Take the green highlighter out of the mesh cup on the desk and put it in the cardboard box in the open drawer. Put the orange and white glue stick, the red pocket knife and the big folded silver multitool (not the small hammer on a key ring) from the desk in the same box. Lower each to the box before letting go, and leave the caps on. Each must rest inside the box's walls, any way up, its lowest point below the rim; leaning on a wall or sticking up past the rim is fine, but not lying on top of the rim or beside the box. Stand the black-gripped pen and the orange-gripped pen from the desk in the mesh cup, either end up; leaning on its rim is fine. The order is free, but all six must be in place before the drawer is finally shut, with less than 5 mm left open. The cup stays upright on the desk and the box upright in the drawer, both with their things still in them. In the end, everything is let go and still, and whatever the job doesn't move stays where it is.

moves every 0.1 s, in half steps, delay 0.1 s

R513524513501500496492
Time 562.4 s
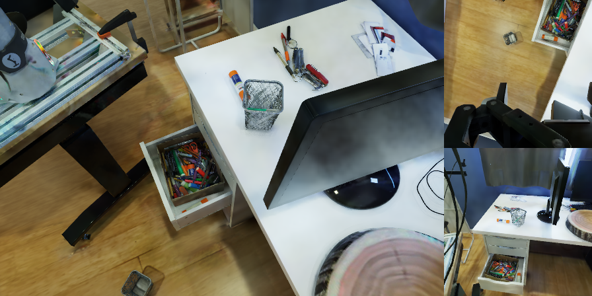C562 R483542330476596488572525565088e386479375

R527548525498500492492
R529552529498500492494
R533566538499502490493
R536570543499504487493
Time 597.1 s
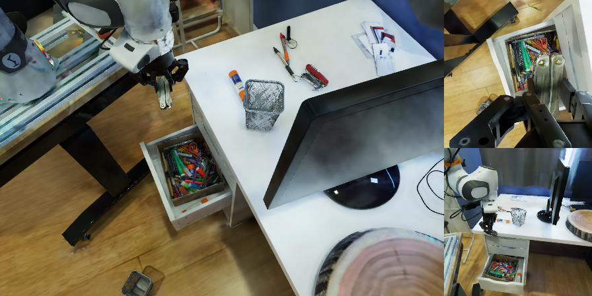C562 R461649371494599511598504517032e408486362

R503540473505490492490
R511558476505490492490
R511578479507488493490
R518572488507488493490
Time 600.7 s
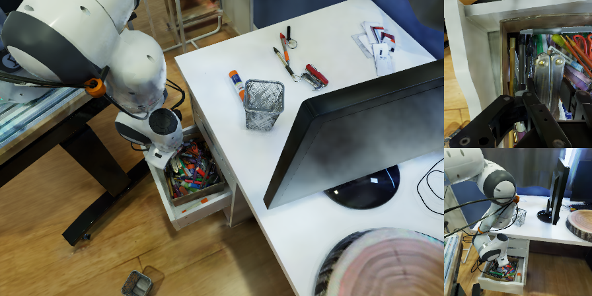C562 R455736365492598520594501533032e449568339

R521546504499494497490
R519540503
R517534504
R517530504499494497517
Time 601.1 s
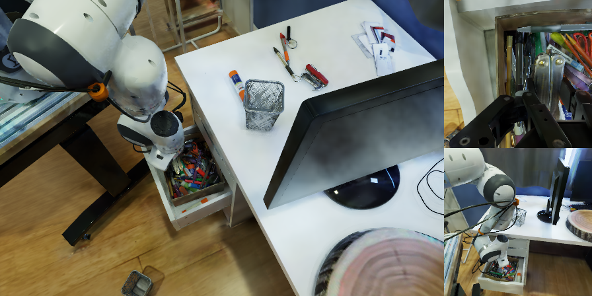C562 R456738364492598520594501533032e449570340

R515528503498494499517
R515526503498494499517
R514526504498494499510
R512524503
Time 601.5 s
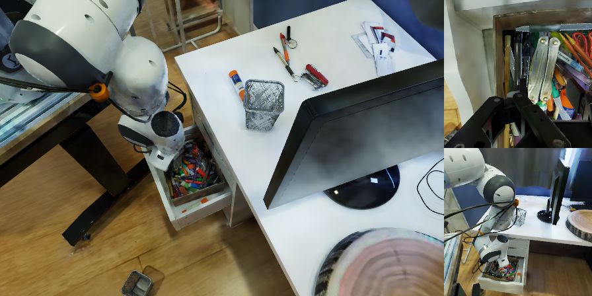C562 R457739365492598520594501534049e449571340

R509520501
R506514499
R502506497
hold
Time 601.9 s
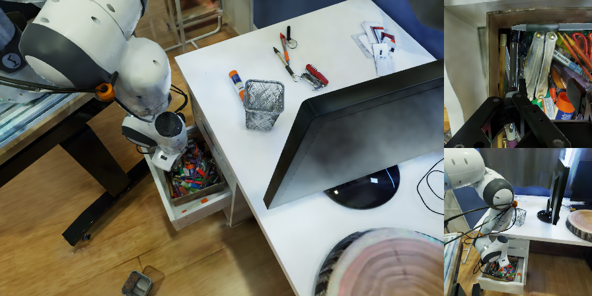C562 R458742365492598519593501535049e450574342

R501496498
R500494500
R499494502
R499494502
R499494502
R499494502
R499494502
R499494502
R499494502
R499494502
R499494502
R499494502
R499494502
R499496502
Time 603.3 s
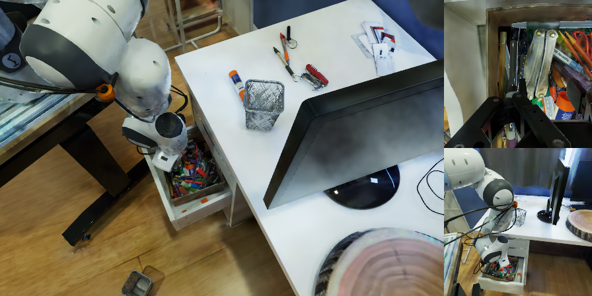C562 R458742365492598519593501536049e449574342

hold
hold
hold
hold
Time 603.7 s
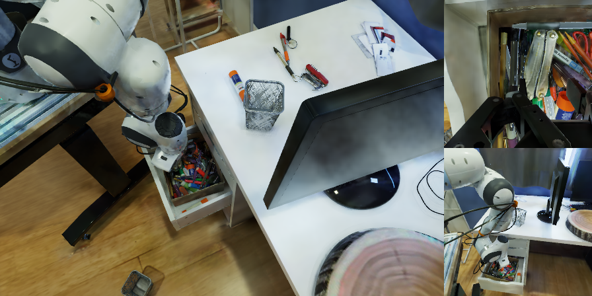C562 R458742365492598519593501536049e450573342

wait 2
R500468500
R498434499
R493388496
R489354491
R483330489
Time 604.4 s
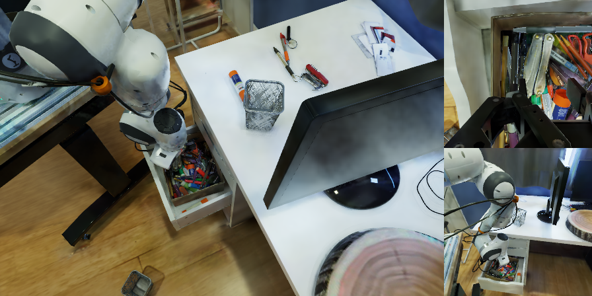C562 R458735365492598519593501536049e450566341

R477318487
R476314489
R475314491501502498500
R481316492
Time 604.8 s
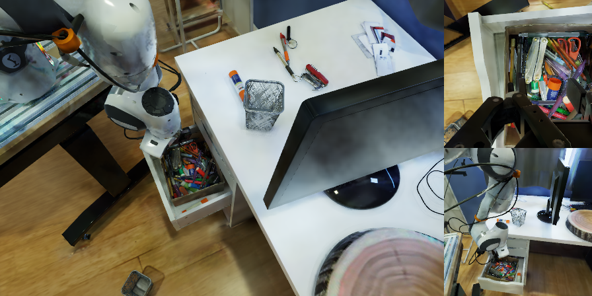C562 R456715364492598520593501536049e448546339

R483316494
R490316493502500501490
R494316494502500501490
R500316493502500501493
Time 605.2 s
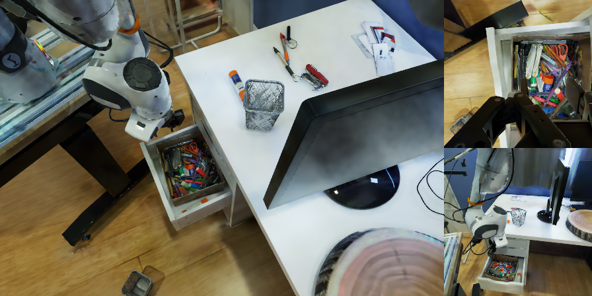C562 R454687364492597522593500536043e436519338

R502316489
R514320493
R528326494497502501500
R561348506
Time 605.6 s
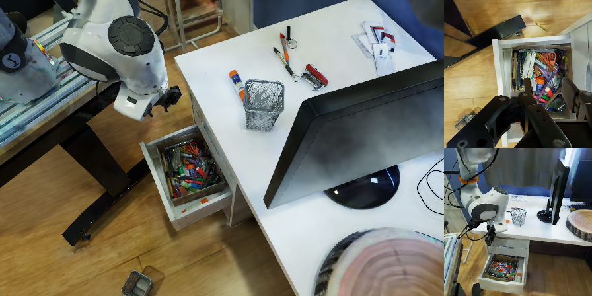C562 R455662365490596526593499537039e417498341

R592368517497500501500
R610410526
R624440533
R630464539506502494500
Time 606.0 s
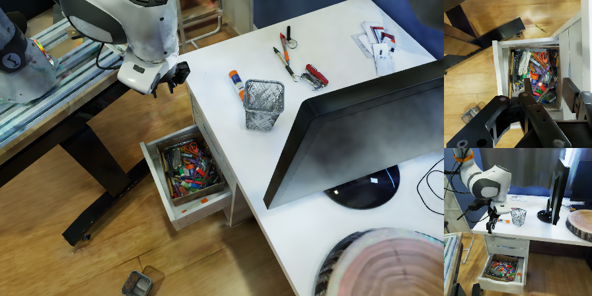C562 R462645367487596523593503538039e405487351

R610478536508504495500
R612492540508504495500
R619504542507504497500
R630510546508504498500
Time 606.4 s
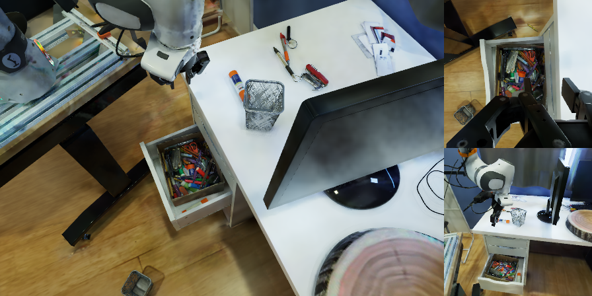C562 R473641370488596523592502538039e408488352

R616510542508504498500
R617512543508504498500
R620514543508504498500
R628516545507504497500
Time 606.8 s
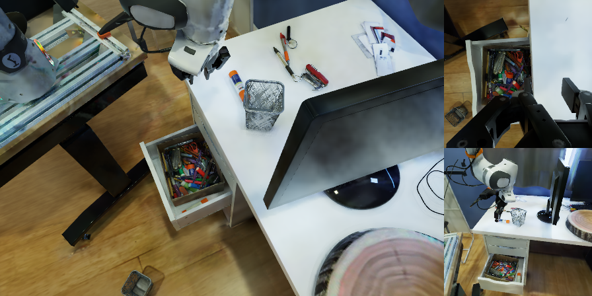C562 R485642375488596525592502538039e414492349

R612514540507504497500
R614516541506504499491
R616518542506504499491
R626518544506504499493
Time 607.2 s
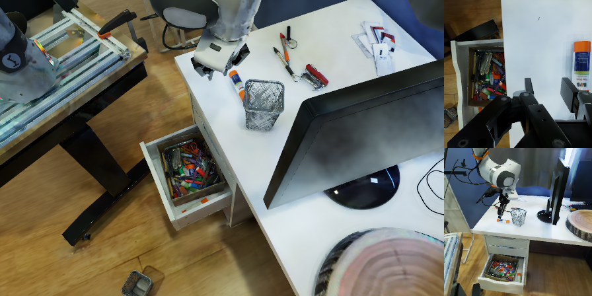C562 R496643379488596526592502538034e421498347

R611518542506504499500
R613520543506504499500
R616522542506504499500
R624522545506504499500
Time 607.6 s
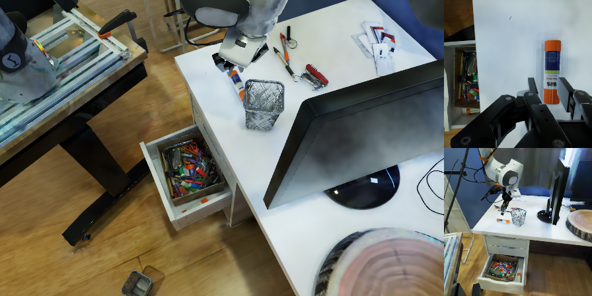C562 R508644383488595527592501538030e428503347

R609522542504504501500
R610524543
R615526544504502501500
R622526547
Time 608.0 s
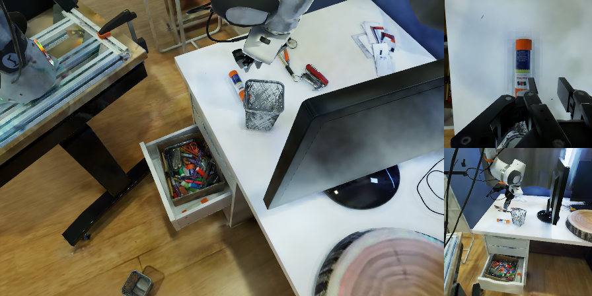C562 R519644387487595528592501539030e435510348

R607526541506504499500
R607528544504504501500
R606530543
R604528542
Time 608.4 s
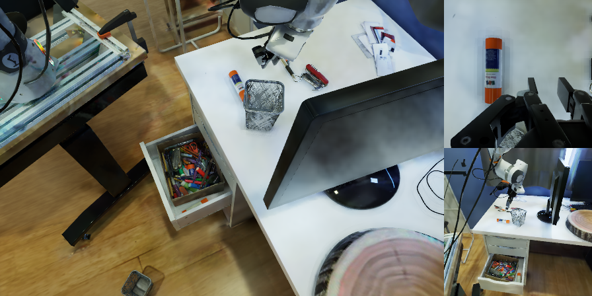C562 R531645391486595530592501539030e442518350

R600528541
R582528535
R573526531503504499500
R563526527
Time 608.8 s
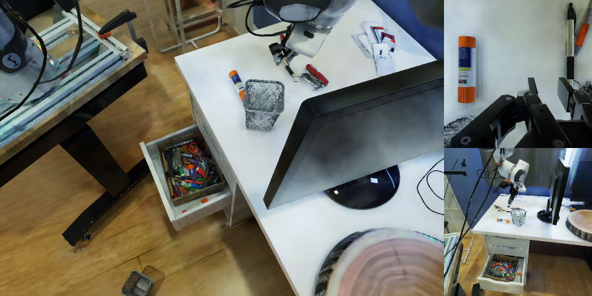C562 R540646394486594530592501539030e446525352

R557524526
R553524525
R549522527
R547522526
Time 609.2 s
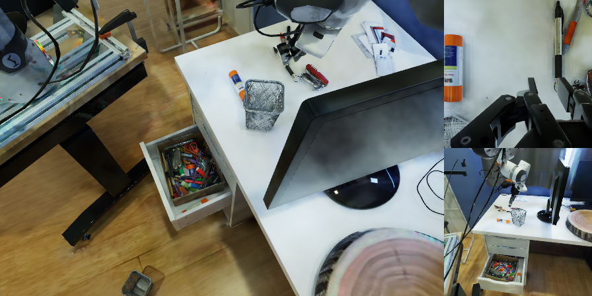C562 R545647396486594531592501539030e449531354

R545522527
R541522525
R536522521
R530522520
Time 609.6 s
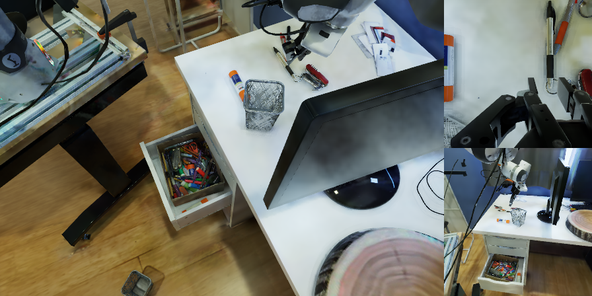C562 R548647397486594531592501539030e451533356

R527520517
R522520517
R521518519
R521518519
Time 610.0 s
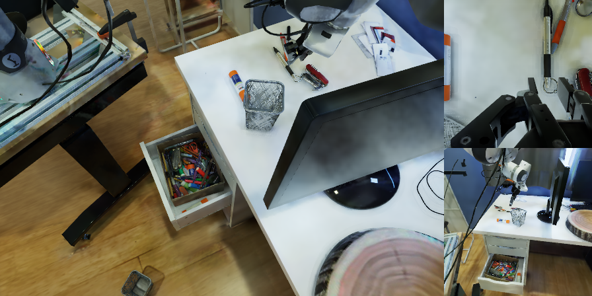C562 R549647397486594531592501539030e451535356

R520516518
R517510511
R512504503
R508498498
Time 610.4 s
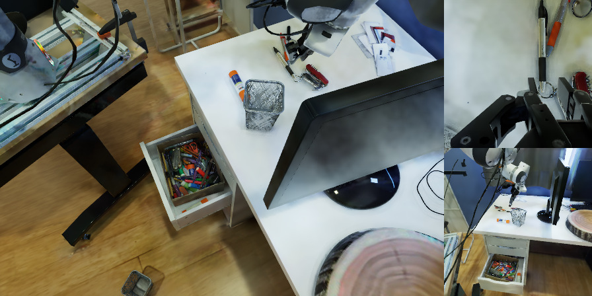C562 R551650399486594530592501538030e453538358

R502496497
R498494499
R494496501
R493496503
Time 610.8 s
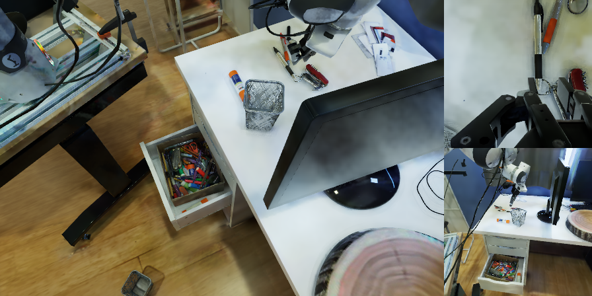C562 R552650399487594530593501537030e453539359

R493496503
R493496503
R493496503
R494496501
R494496501
R494498501
R496498499
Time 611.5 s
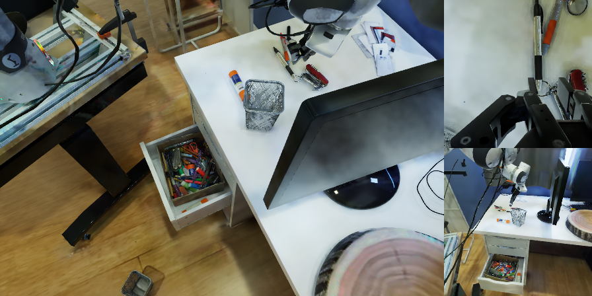C562 R552650399487594531593501537030e453539359

R496516507
R498534513503496499500
R499554521
R502564523
R506562523
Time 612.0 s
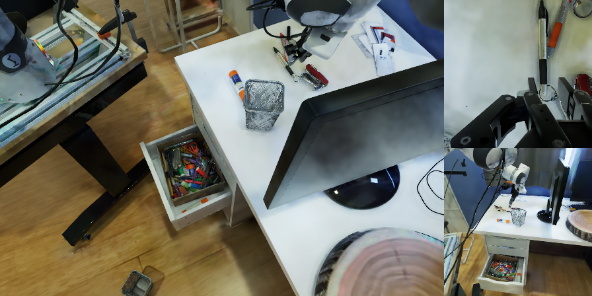C562 R550653400485594531593502538030e453540359

R515558521500498493500
R518550516500498493500
R520544513498498492500
R522536507497498493500
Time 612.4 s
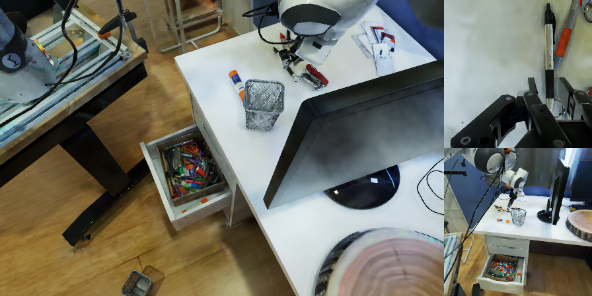C562 R548659403484593533592503538030e454543359

R523534505497498493500
R522534503498498492500
R524532504498498492500
R522532503498498492500
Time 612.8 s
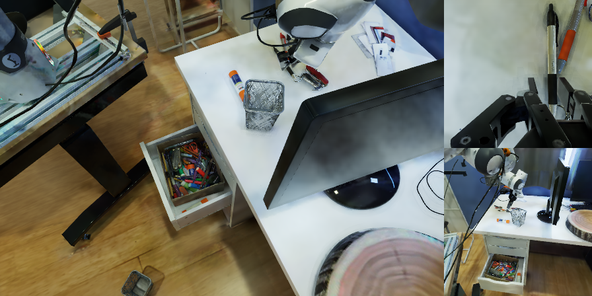C562 R547662404483593533592503538030e454544360

R519532503497498491500
R521530501497498491500
R521528501495498492500
R519524500497496493500
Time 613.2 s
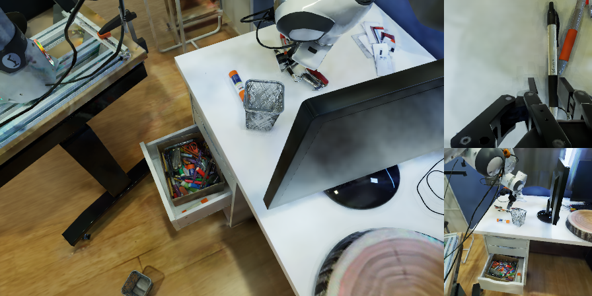C562 R547664405484593533593503538030e455545360

R519522500497498493500
R522520500497498493500
R522520500497498493500
R522520500497498493500
R520520499497498493500
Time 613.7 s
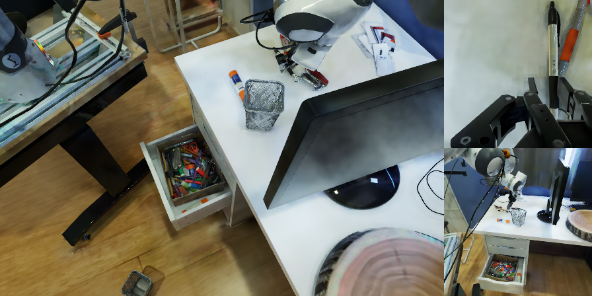C562 R547665405484593533592502538030e455546360

R516516498497498493470
R511508498498498496470
R507502497498498499473
R501500496498498499483
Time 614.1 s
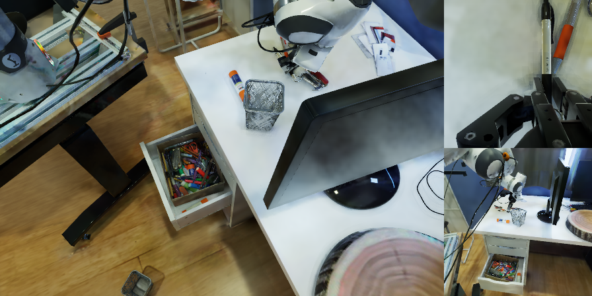C562 R550667405487594532592500539014e455548362

R496500495499500502490
R495500497499500502490
R495500497499500502490
R495500497
R494500498
R494500498
R494500498
R494500498
R494500498
R494500498
R494500498
R494500498
R494500498
R494500498
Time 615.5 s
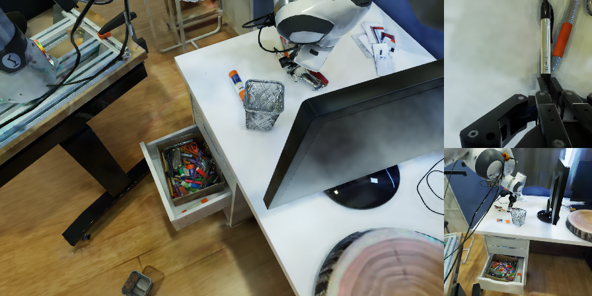C562 R550667405487594531592500539010e455548362

R494500498
R496500499
R496500499
R496500499
R496500499
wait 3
R493474500
R489446498
R491402496498500499490
R495358497496500495490
R491338485483498489490
